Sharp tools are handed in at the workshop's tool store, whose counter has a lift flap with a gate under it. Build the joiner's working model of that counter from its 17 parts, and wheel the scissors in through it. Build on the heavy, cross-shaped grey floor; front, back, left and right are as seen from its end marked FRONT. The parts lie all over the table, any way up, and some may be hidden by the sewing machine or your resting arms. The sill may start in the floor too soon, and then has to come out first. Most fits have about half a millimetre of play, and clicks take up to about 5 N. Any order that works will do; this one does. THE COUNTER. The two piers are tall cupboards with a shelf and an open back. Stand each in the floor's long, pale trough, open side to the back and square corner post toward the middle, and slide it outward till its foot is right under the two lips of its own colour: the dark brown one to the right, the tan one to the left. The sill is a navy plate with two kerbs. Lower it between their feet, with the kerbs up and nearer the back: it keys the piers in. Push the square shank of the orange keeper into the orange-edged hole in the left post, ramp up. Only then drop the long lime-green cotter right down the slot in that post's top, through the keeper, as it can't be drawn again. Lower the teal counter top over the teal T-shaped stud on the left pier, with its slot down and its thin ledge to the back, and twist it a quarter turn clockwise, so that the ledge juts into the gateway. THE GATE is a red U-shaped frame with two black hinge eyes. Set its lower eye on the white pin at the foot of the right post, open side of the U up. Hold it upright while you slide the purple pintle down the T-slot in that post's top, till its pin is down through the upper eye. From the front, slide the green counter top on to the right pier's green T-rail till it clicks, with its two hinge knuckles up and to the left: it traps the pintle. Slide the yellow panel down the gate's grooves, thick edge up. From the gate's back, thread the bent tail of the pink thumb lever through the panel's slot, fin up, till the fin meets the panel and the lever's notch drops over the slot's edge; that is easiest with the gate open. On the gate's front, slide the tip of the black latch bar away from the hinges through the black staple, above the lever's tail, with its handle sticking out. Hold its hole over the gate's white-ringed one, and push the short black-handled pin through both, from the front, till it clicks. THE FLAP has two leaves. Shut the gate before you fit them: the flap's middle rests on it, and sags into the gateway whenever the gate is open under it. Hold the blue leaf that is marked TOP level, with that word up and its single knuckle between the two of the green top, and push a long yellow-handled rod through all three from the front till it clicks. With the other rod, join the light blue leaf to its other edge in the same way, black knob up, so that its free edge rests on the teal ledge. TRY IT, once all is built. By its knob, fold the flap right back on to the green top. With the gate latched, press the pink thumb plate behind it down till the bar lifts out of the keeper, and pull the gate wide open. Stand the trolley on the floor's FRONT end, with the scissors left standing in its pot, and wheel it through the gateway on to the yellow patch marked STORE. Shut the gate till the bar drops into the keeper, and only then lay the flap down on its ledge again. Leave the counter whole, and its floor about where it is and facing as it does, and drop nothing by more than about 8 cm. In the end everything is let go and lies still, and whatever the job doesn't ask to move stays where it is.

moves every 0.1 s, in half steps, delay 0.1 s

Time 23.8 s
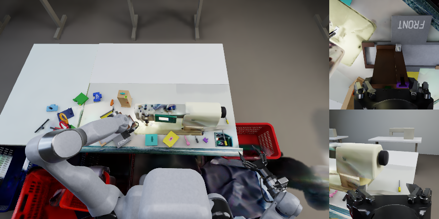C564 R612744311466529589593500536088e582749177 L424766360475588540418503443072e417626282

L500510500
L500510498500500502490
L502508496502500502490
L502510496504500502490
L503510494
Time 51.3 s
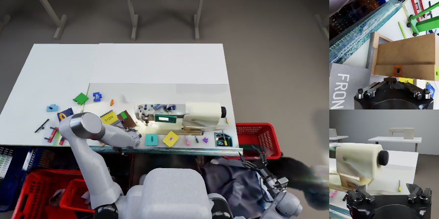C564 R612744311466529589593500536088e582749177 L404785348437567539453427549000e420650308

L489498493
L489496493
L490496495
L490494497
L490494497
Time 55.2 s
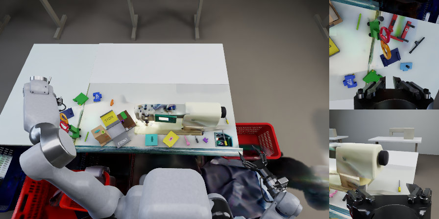C564 R612744311466529589593500536088e582749177 L345718365467590528406472480016e419621274

L373500533523486488500e433554536
L373500531523488490500e440560543
L371508529523490494500
L371514529522492496500
L395550527522494496500
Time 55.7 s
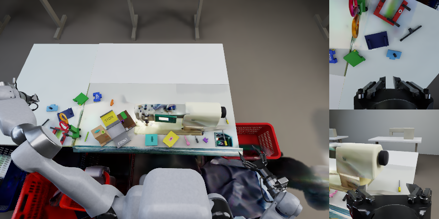C564 R612744311466529589593500536088e582749177 L313718372473586543407488465016e400635280

L415578529524496496500
L457612514522500496500e457556506
L485626507522502498500e470542501
L504640498516502499500
L509646495516502499500
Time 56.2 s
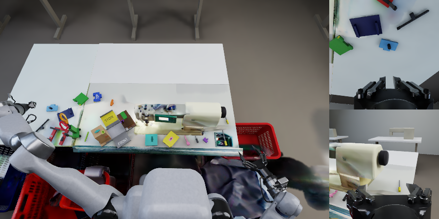C564 R612744311466529589593500536088e582749177 L297739378473574561407497462016e386651281

L516642499510504499500
L516640499
L519634508
L523630512
L535604517
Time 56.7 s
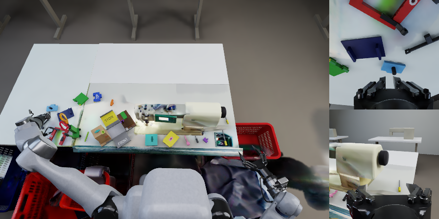C564 R612744311466529589593500536088e582749177 L300772378474570567407500463016e380665284

L542576520
L530538519
L517518508
L504506502
L502504502
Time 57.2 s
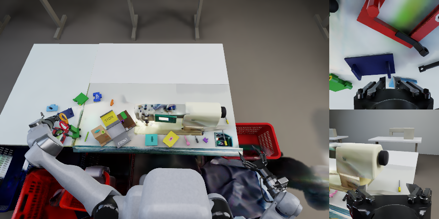C564 R612744311466529589593500536088e582749177 L305784381474570566407500464016e380673288

L504504502
L504504502
L504502502
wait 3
L497508506
L497514512
L494518518
L494520522
L494518518
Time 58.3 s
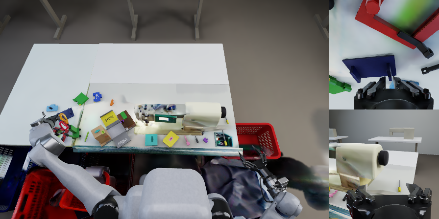C564 R612744311466529589593500536088e582749177 L304787383474570566407500464016e380676290

L495514514
L497506508
hold
hold
hold
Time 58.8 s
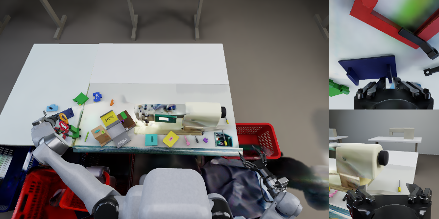C564 R612744311466529589593500536088e582749177 L303790386474570566407499464016e380681292

L502500500498500498483
L502500500498500498483
L500498502500500500491
L500500500500500500494
L500500500500500500494
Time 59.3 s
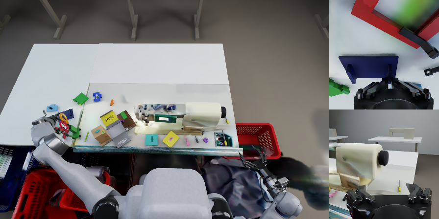C564 R612744311466529589593500536088e582749177 L303790386474571566407500464007e380680292

L500500500500500500494
L500482500
L500466500
L498422502
L498388502
L495364506500492500494
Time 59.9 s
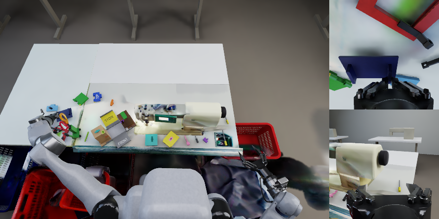C564 R612744311466529589593500536088e582749177 L304781385475572565407500464007e381673290

L498362504498484498494
L499358506498476496494
L498358504498470496494
L504360504498468498494
L506360503496468498494
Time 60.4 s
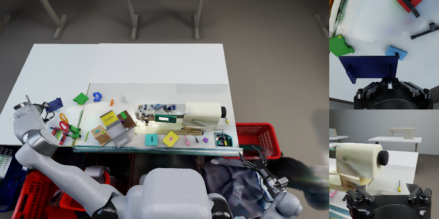C564 R612744311466529589593500536088e582749177 L303749385464575556416501446007e388652285

L534376499498470498494
L554386497500470500494
L595430490498472498494
L614462486498470498494
L630490484498470498494
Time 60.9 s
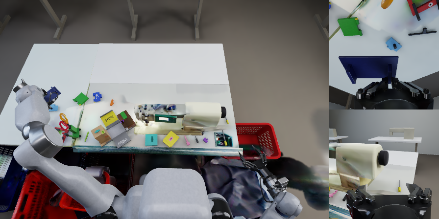C564 R612744311466529589593500536088e582749177 L316725383451577541436500423007e403635283

L632494484498470500494
L632512484498470502494e591466516
L628522485500470502494e582480521
L598564485498470504494
L572602486498470504494
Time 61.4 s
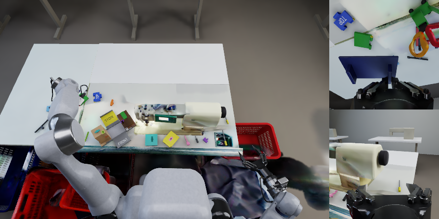C564 R612744311466529589593500536088e582749177 L347726379440576526462501408007e423627287

L537630487496470504494
L517634493497470506494e489580579
L502632498499468508494e479594578
L504634500501468506494
L502632502502480504494
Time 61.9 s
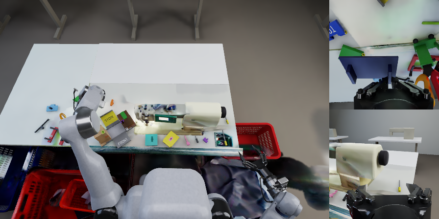C564 R612744311466529589593500536088e582749177 L353757377431572506491500400007e426643304

L500632502500488504494
L500614500
L500596500
L498560500e483544513
L498536500e484526505
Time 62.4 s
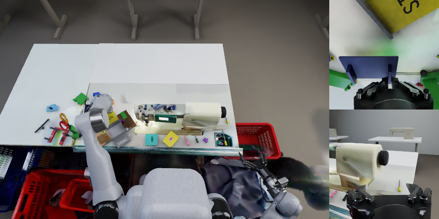C564 R612744311466529589593500536088e582749177 L354785377429571501499500400007e425663316

L498514504
L498504502
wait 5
L500502500
L500506500
L500510500
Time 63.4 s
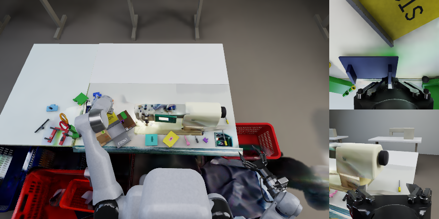C564 R612744311466529589593500536088e582749177 L353788377429571501499500400007e423667317

L500510502
L500510502
L500510502
L500506500
hold
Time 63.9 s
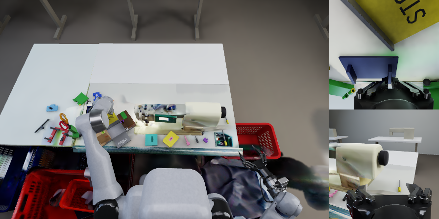C564 R612744311466529589593500536088e582749177 L353790377429570501499500400007e423668317

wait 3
L500500500
hold
L500498500
hold
L500496500500500500514
L500494502500500500510
L500496502500500500508
L500496502
L500494502
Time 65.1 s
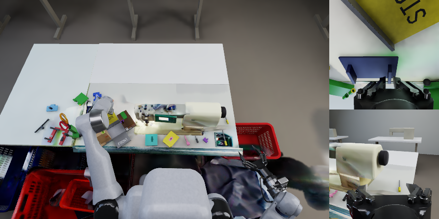C564 R612744311466529589593500536088e582749177 L353790377429570501499500400016e423668317

L500494502
L500496502
L500496502
L500496502
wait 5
L512488499
L524476498
L526460504504512504540
L522454506507526509540
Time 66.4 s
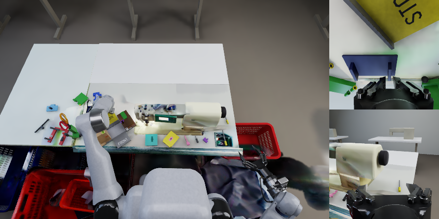C564 R612744311466529589593500536088e582749177 L356786378429570503497501400021e424664316

L514442503509546513540
L506436503509562517525
L502432496503568514513
L501432492497570514505
L498426500491570509500
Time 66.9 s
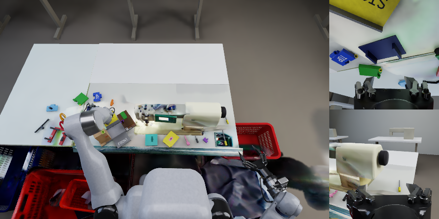C564 R612744311466529589593500536088e582749177 L359769384433559544448504415070e425646307

L498428504485568507500
L491446529480566502500
L490474547474564498500
L486520549466558495500e457530510
L484560539461554492500e453564536
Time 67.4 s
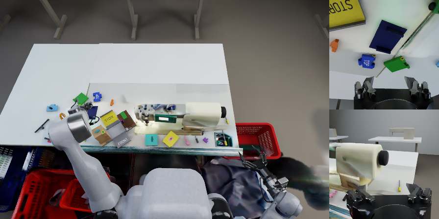C564 R612744311466529589593500536088e582749177 L362759391470570564407493464070e421637298

L490584525457542490500
L486582517457532490500
L492570519461524490500
L490564517465516493500
L497550516474510494500
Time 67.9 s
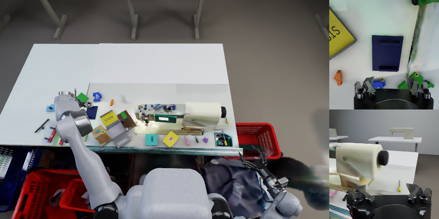C564 R612744311466529589593500536088e582749177 L361777394496592538400497497070e414655308

L495540512480506496500
L496526504490504497500
L498514504
L500510498
L502510496
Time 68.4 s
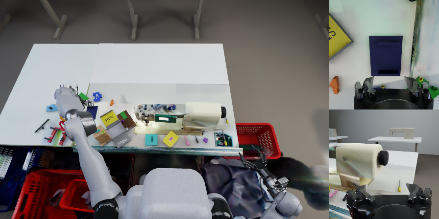C564 R612744311466529589593500536088e582749177 L360782396500596528400500501070e412669313

L502510496
L502510496
L502508496
L500504498
hold
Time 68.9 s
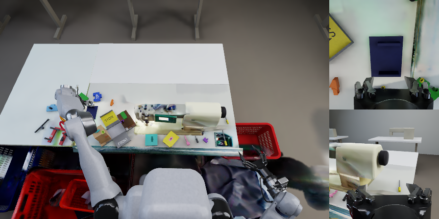C564 R612744311466529589593500536088e582749177 L361783396500596527400500502070e411669313

hold
hold
hold
L502508502
L502516504
L500522504
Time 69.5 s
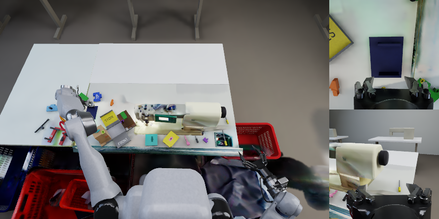C564 R612744311466529589593500536088e582749177 L361784396500596527400500502070e411670314

L497526506498498502500
L497522508
L501518508
L502508504
hold
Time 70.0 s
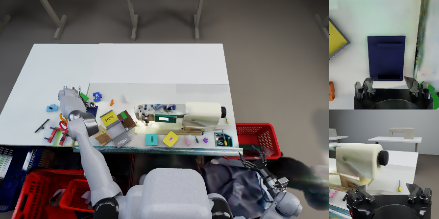C564 R612744311466529589593500536088e582749177 L361790397500597526400499501070e411675315

hold
hold
L500498502502500500460
L500498502500500500460
L500498502500500498460
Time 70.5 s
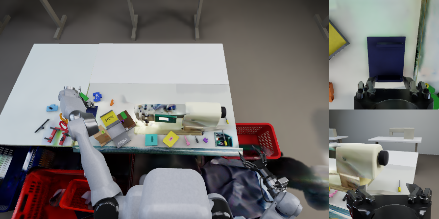C564 R612744311466529589593500536088e582749177 L361790397500597526400499501056e411675315

L500496504502500500460
L498502498500500500460
L500500498500500500460
L500496502
hold
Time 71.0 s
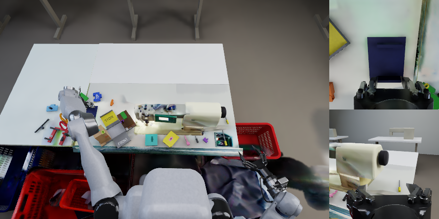C564 R612744311466529589593500536088e582749177 L361790397500596526400500501051e411675315

L500496502
L500496502
hold
hold
hold
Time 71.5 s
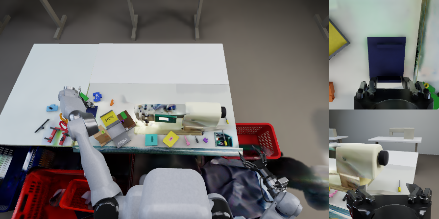C564 R612744311466529589593500536088e582749177 L361790397500596527400499501051e411674315

hold
L500482500
L500464500
L519428494502512500490
L538402483506524501490
L556388475508532497490
L566392464509536495490
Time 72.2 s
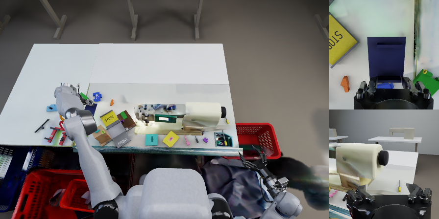C564 R612744311466529589593500536088e582749177 L366774396503596529401499514051e415661311

L585422453511540491490
L603446445513544489490
L610486438513546487490
L608510439515548485490
L597540444516548483490
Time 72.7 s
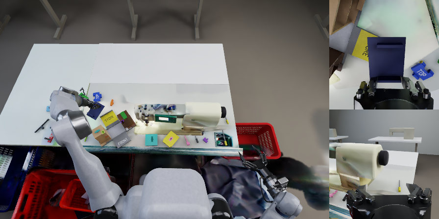C564 R612744311466529589593500536088e582749177 L389760385523590537415501552051e419641301

L586556454516546481490
L572568460516542483490
L564578460515542485490
L546558460507524493490
L530536460496506500490
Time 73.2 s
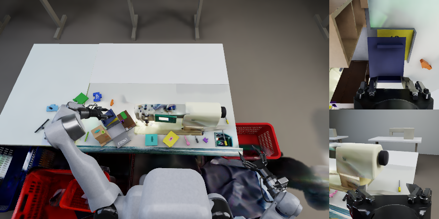C564 R612744311466529589593500536088e582749177 L408772375548580536442499581051e412645300

L528518460e493482483
L526512460496500504490e486478473
L529508464
L533508465498500502490
L529512462496500504490
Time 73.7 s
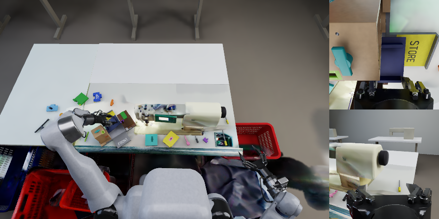C564 R612744311466529589593500536088e582749177 L415777366547582534442499582051e411642297

L527512462e492482479
L521510468498500504490e476486474
L520504478
L515502487
L505502494
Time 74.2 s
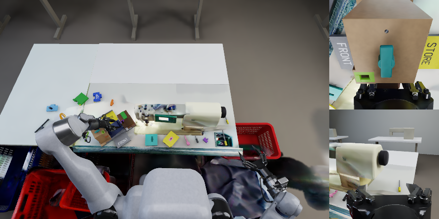C564 R612744311466529589593500536088e582749177 L420779359544584532442499582051e412638294

hold
hold
L502504500496502504490
L502508500493500509490
L504508502493500507490
L504512498493500507490e506500503
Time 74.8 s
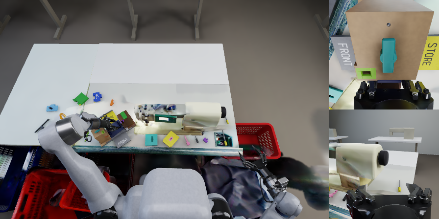C564 R612744311466529589593500536088e582749177 L420779359541586530443499582051e414637295

L502516496493500509490e510500505
L506510499495500508490
L504510496493500507490
L502514496491500509490
L504514498493500507490
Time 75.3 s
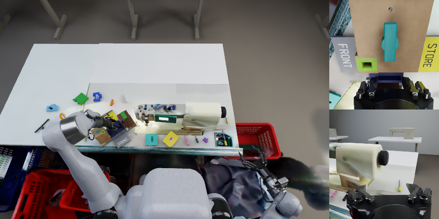C564 R612744311466529589593500536088e582749177 L420781359535590526442499582051e418637296

L504514498493500507490
L500516496491500509490
L502514498493500507490
L502514498493500507490e504504504
L502516496493500509490e502504504
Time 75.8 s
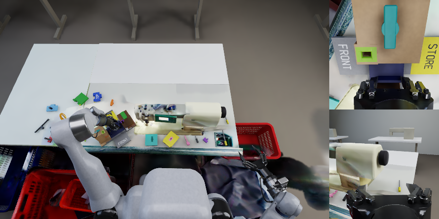C564 R612744311466529589593500536088e582749177 L421783359528594521442499582051e423637299

L504514498495500508490
L504514496491500505490
L502516496488500503490
L502514500490500499490e483516509
L500514500492500497490e472516503
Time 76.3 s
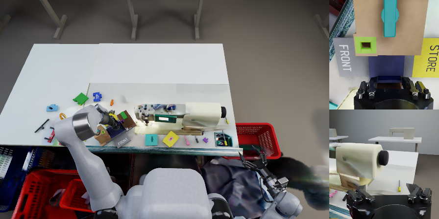C564 R612744311466529589593500536088e582749177 L421785359523596515442501582051e424638300

L502512498
L500512500
L500512498502500502490
L502510498504500502490
L505510494504500502490e491498493
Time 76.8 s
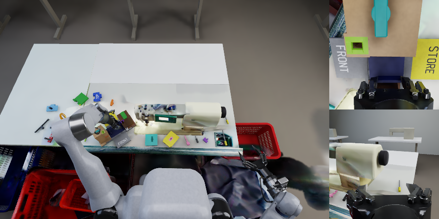C564 R612744311466529589593500536088e582749177 L420787360523596514442502582051e421639300

L503508494504500502490e489496493
L505508494
L505508494
L505508494
L500500500
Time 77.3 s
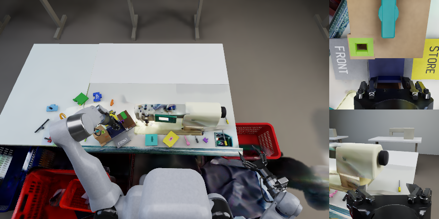C564 R612744311466529589593500536088e582749177 L420787360521596517442498582051e420639299

hold
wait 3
L502502496
L505500492496500498490
L507498489492500495490
L503498494494500497490
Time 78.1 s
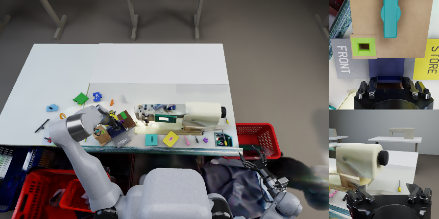C564 R612744311466529589593500536088e582749177 L421787359523596515442501582051e420639299

hold
L500504498
L502504496
L500504496
L500504498
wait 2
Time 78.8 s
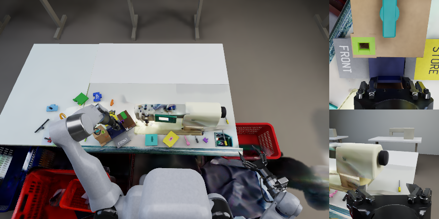C564 R612744311466529589593500536088e582749177 L421787358523596513442503582051e420639300

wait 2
L500502500
L500504500
L498504502
L498504504502500500490
L498504504506500503490
L500504500508500505490
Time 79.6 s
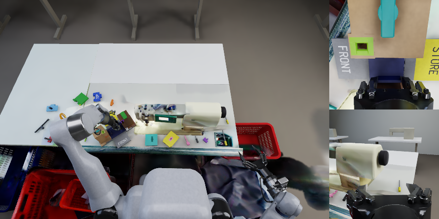C564 R612744311466529589593500536088e582749177 L421788359523596514442502582051e420640300

L500502496
L502500496e489496491
L502502496e487500493
L502504496
L502504496
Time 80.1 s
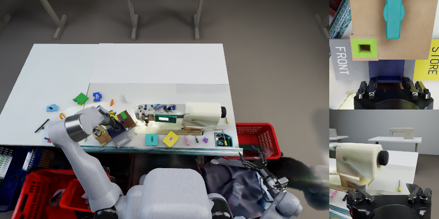C564 R612744311466529589593500536088e582749177 L421789359521596517442499582051e419639299

L500500500
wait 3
L500500500500500500514
L500498500500500500508
L500498500500500500506
hold
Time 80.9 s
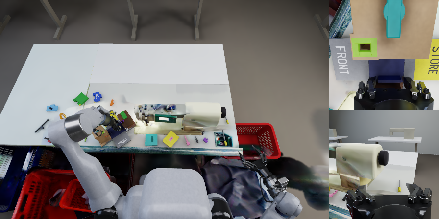C564 R612744311466529589593500536088e582749177 L421789359521596516442499582058e419639299

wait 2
L496482498
L492466495
L482434496502498500474
L477410492502496500474
L453434534508468501483
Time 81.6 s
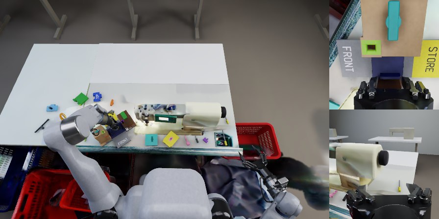C564 R612744311466529589593500536088e582749177 L419780357522596516442500581044e418635295

L435470575514444501500
L433498594516436499500
L441510603516436495500
L454510606517438491500
L458500611517440489500
